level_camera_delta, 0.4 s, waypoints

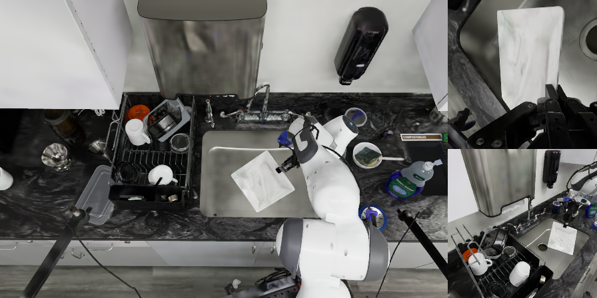R 208 1191 517, -50 86 -5, 63 41 66, 5. Camera 1330, 0 89 45, 100 0 0

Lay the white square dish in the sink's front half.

R500587498467552518495
